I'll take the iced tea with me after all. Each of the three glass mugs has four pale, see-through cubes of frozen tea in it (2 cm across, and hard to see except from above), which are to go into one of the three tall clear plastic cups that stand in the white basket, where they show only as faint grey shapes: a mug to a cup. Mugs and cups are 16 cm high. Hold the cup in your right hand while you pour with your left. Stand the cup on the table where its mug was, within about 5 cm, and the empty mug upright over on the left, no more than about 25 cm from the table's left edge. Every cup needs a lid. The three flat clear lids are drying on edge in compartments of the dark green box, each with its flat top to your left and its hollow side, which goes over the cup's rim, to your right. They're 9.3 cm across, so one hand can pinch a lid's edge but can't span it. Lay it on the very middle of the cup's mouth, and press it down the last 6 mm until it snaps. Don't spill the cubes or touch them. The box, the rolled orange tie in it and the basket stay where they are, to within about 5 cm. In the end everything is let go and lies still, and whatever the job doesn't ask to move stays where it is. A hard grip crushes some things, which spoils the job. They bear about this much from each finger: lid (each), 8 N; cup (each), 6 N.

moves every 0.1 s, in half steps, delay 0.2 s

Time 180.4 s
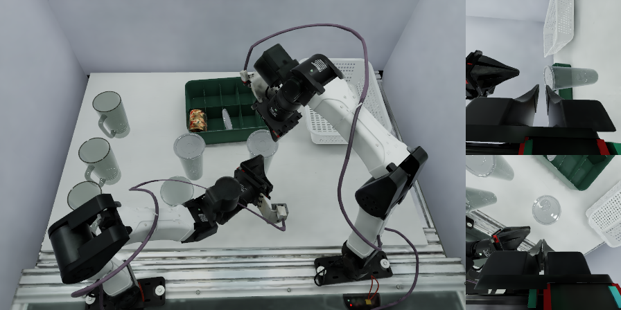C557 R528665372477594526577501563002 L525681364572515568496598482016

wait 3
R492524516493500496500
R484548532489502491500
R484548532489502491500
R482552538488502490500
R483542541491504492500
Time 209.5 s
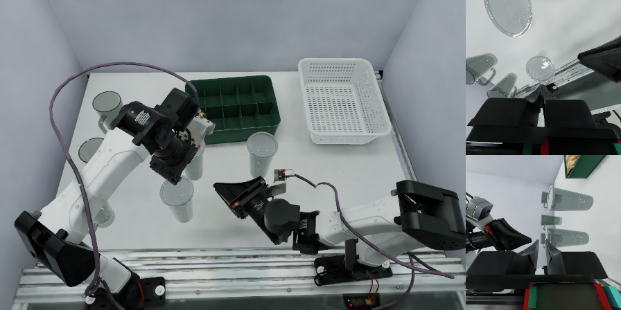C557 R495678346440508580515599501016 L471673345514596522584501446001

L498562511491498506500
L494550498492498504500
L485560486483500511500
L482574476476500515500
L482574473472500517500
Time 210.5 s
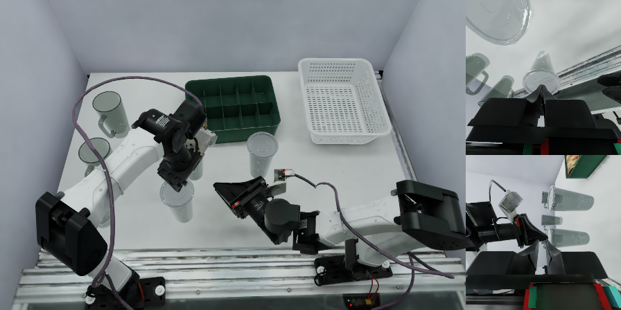C557 R495678346440507580514599501016 L470688348508599514585501448001

L495502497501500498500
L495504497
L493504496
L493506496
L494506494
L494506494
L494506494
L496506495
L496506495
L496506495
L496506495
L496506495
L496506495
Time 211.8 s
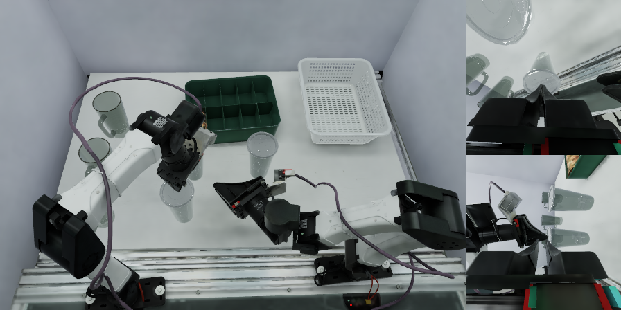C557 R495678346440507580514599501016 L470688348509598515586500448001

R507494497 L494492494
R513490494 L494480494499500502500
R541482484498500496500 L483460475
R563474477498502492500 L473444458
R568476477497502491500 L470438451
R556492484497504486500 L473442458
R543518490496504481500 L479456467
R534528491496504481500 L483470475
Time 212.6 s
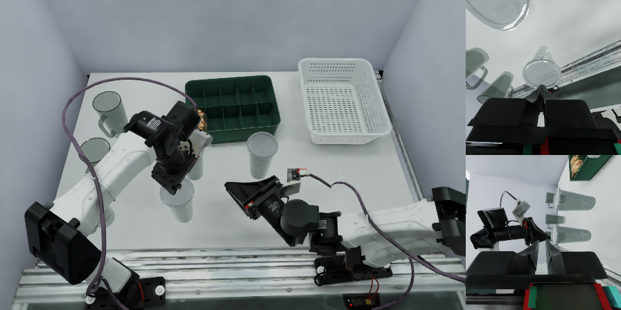C557 R503670342439505579512599502016 L467684344509599514586500448001

R534516491497502486500 L485476478
R529502493497502493540 L489478481502502501540
R522494493498502499540 L489478483502502501540
R513494494497500501533 L491480485502502501540
R509492494498500503506 L492484487502502501521
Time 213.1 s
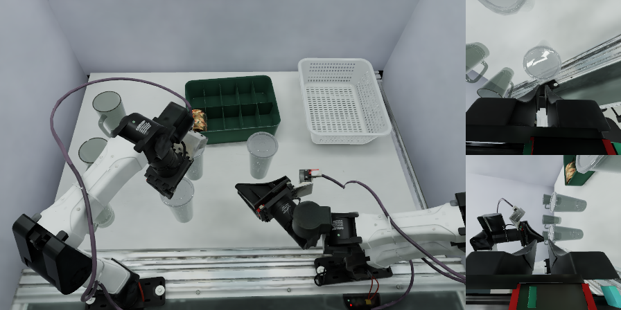C557 R509670340440509580518598502041 L465681341509598515586500448026

R509488497 L493486488502500501516
R508484496498500506500 L493486488502502501506
R508484496498500506500 L492486487
R505488496 L494488487
R504492498 L495490489
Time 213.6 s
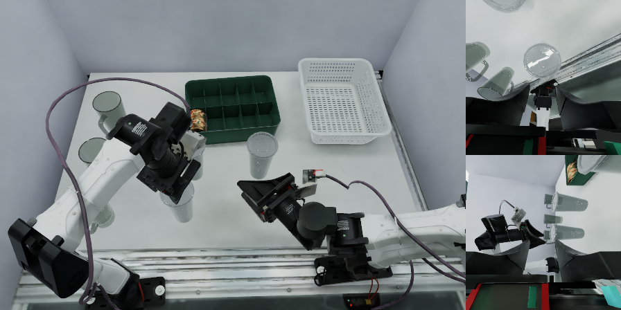C557 R510668339440508580516599502060 L465680340510598516586500448059

R503496499 L496490492
R503496499 L494492494
R503496499 L496492495
R503496499 L498492496
L498492499
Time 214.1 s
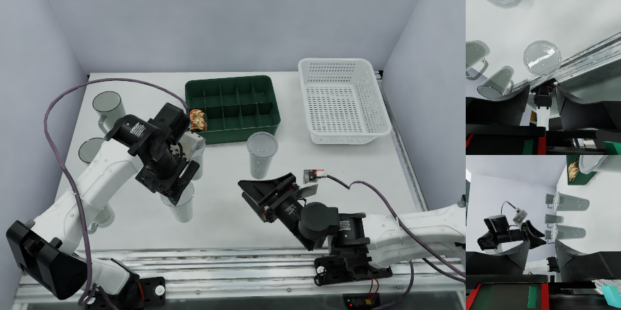C557 R511668339440507579515599502060 L464680339509598516586500448059

L500492500
L502492501
L502494504
R499496502 L503496502
R499494502
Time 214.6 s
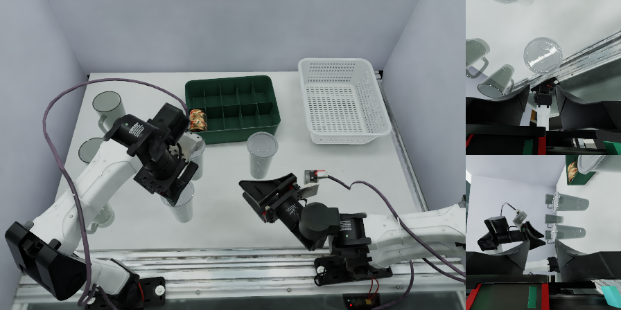C557 R511668339440508580515599501060 L464679338509598515586501448059

R497494501
R498494499
R498494499
R499494502
R499494502
R497494501
R497494498
R497494498
R500494500
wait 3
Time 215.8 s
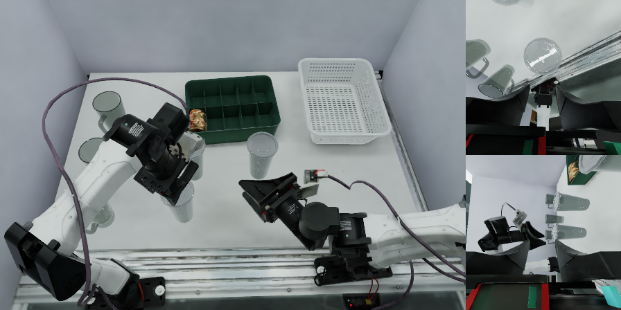C557 R511667339440507580514599501060 L464679338509598516585501448059

hold
hold
hold
hold
hold
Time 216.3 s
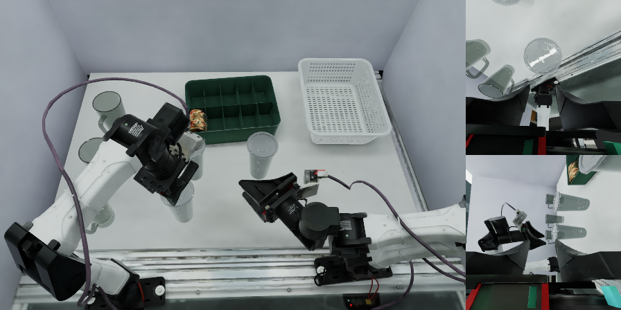C557 R511667339440507580514599501060 L464679338509598516585501448059

hold
hold
hold
hold
hold
